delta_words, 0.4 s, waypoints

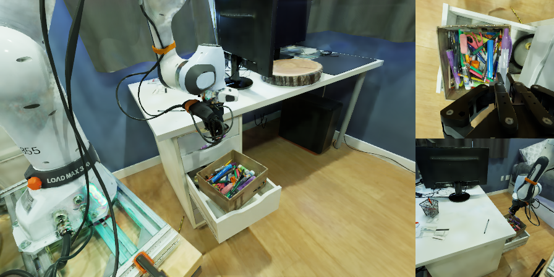R -10 460 660, -1 100 -1, -64 0 77, 11. Camera 432, -5 57 82, 100 9 0

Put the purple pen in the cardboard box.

R right 35 down 121 near 16 cw 11 tipright 1 close 10
